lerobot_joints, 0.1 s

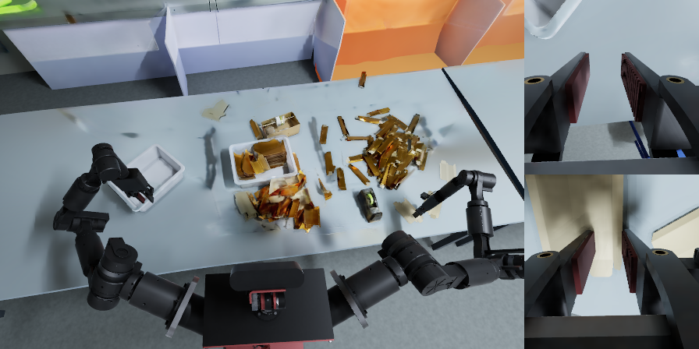R joints 71 -39 -50 -73 67 97 -43, 337 -761 17, -1 1 -100, 49 -87 -1, 26. L joints 42 44 -84 -109 -83 128 -65, 375 465 231, 0 -2 -100, 2 -100 2, 29. Camera -120 15 1313, 48 -2 -88, -5 -100 0
{"right_j1.pos": 71.2, "right_j2.pos": -39.2, "right_j3.pos": -50.1, "right_j4.pos": -72.8, "right_j5.pos": 66.5, "right_j6.pos": 96.8, "right_j7.pos": -43.0, "right_grip.pos": 30, "left_j1.pos": 41.6, "left_j2.pos": 44.0, "left_j3.pos": -83.9, "left_j4.pos": -109.5, "left_j5.pos": -82.9, "left_j6.pos": 128.3, "left_j7.pos": -65.5, "left_grip.pos": 34}

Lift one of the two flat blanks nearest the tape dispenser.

{"right_j1.pos": 68.9, "right_j2.pos": -40.5, "right_j3.pos": -49.3, "right_j4.pos": -78.0, "right_j5.pos": 64.6, "right_j6.pos": 95.2, "right_j7.pos": -39.7, "right_grip.pos": 30, "left_j1.pos": 41.6, "left_j2.pos": 44.0, "left_j3.pos": -83.9, "left_j4.pos": -109.5, "left_j5.pos": -82.9, "left_j6.pos": 128.3, "left_j7.pos": -65.5, "left_grip.pos": 35}
